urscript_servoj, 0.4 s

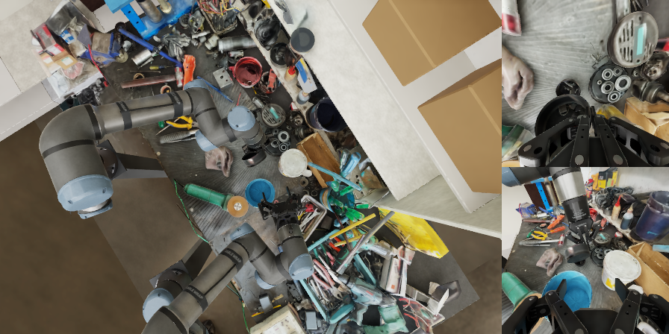R joints -82 -106 -115 -23 134 -52, 571 -174 185, 21 72 -66, 94 -33 -6, 87. L joints -99 -118 -95 -49 73 -93, 621 -13 97, 9 -31 -95, 99 -11 13, 6. Camera 537 -90 1261, 0 3 -100, 85 -53 -1
servoj([-1.4375, -1.8544, -2.0156, -0.4099, 2.3310, -0.9056]) # right
rq_move(1) # right
servoj([-1.7357, -2.0584, -1.6527, -0.8583, 1.2715, -1.6296]) # left
rq_move(236) # left

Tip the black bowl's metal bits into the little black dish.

rq_move(0) # right
servoj([-1.7089, -2.0695, -1.6613, -0.8518, 1.1866, -1.5997]) # left
rq_move(255) # left
